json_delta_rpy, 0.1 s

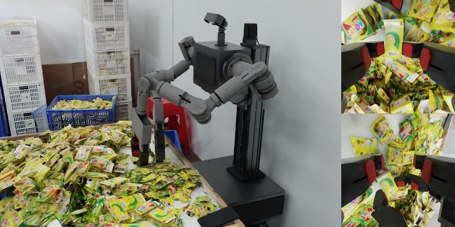R 407 167 57, 14 56 -82, 19 80 57, 106. L 508 127 32, 2 -19 -98, 2 98 -19, 29. Camera 903 1675 883, -32 -88 -34, -94 34 0

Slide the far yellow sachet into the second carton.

{"right": {"position": {"x": -0.7, "y": -3.2, "z": 0.0}, "rotation": {"roll": 0.0, "pitch": 0.1, "yaw": 0.2}}, "left": {"grip": 0.18}}
